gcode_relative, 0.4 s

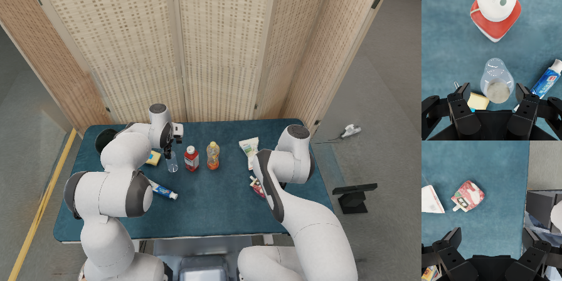R 326 -307 302, -1 1 -100, -100 0 1, 85. L 556 164 172, 0 0 -100, -100 -4 0, 65. Camera -115 -26 1236, 57 -2 -82, -3 -100 0

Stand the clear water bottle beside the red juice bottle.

T2 G91 G1 X0.5 Y0.2 Z53.3 A0.0 B0.0 C0.0 S64.6
